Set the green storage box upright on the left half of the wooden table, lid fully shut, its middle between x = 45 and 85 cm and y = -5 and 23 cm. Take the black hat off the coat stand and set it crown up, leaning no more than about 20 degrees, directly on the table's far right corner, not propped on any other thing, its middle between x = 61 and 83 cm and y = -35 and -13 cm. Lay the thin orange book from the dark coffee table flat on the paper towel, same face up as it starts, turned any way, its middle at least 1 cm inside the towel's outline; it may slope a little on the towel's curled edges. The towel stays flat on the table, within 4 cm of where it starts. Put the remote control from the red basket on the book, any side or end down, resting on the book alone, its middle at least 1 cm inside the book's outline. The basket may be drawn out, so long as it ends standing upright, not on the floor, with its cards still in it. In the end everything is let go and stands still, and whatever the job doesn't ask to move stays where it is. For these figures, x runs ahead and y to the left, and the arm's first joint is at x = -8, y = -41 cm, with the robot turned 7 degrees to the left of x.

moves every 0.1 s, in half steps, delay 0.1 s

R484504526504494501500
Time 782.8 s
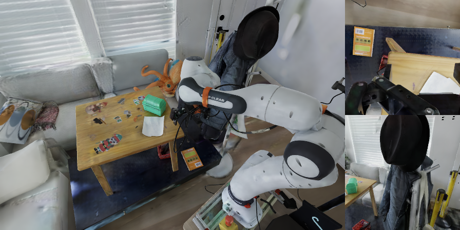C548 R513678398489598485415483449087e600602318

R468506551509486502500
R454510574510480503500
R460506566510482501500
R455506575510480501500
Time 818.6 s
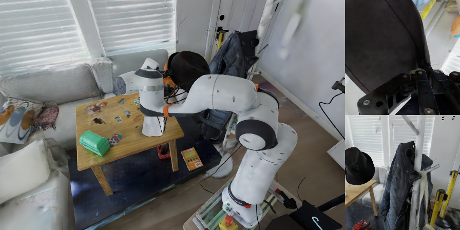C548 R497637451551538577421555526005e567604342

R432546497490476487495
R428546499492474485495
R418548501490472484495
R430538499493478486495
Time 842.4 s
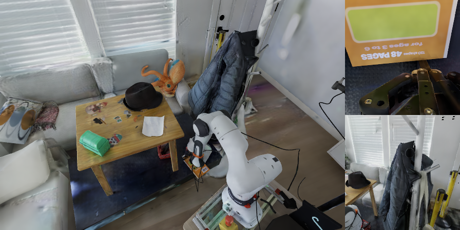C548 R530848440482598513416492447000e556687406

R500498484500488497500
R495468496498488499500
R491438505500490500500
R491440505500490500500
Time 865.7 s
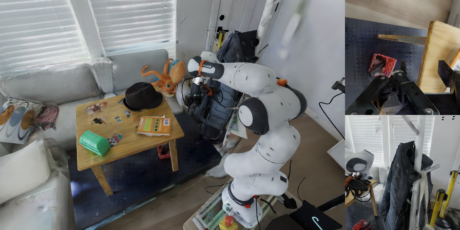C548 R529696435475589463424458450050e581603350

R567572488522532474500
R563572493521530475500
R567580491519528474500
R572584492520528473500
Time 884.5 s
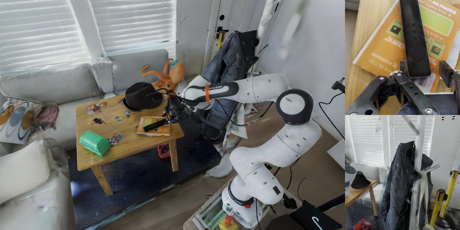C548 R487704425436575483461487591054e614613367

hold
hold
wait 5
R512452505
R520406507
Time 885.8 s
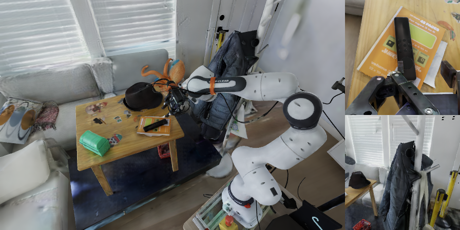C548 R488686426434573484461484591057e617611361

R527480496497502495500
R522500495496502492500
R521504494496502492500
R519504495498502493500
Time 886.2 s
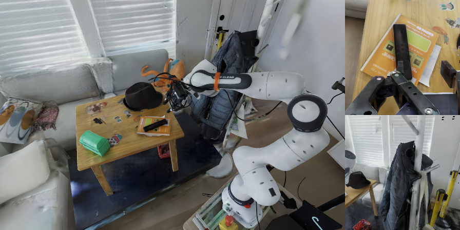C548 R490681427433573484461484591057e620611359

R517500499498502496500
R513498497
R507498498
R503498497
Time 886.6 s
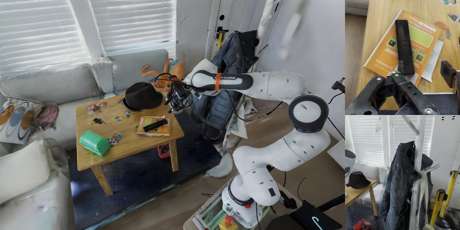C548 R492681427435574484461486591057e620612358

R498502496
R498502496
R498504499
hold
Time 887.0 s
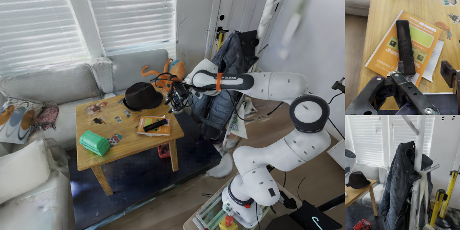C548 R492681426435574483461487591057e621612358

hold
hold
hold
hold
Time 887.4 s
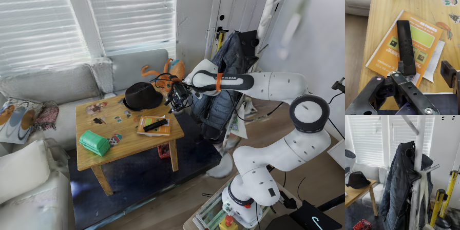C548 R492681426435574483461487591057e621612358

hold
hold
hold
hold
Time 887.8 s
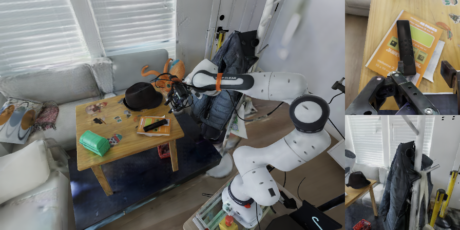C548 R492681426435574483461487591057e621612358

hold
hold
hold
hold
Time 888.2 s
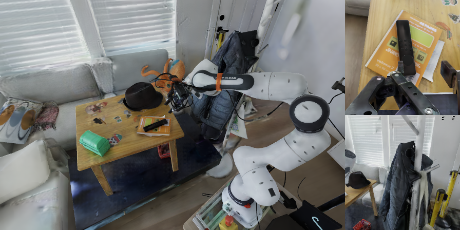C548 R492681426435574483461486591057e621612358

done
